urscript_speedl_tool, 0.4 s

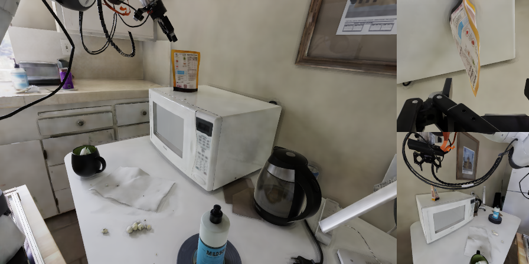R -116 -35 994, 52 83 20, -30 -4 95, 89. Camera 502, 3 38 92, 100 -8 0

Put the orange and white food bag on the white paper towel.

speedl(in_tool([0.000, 0.001, -0.002, 0.01, 0.00, 0.00]), a=5)
rq_move(0)
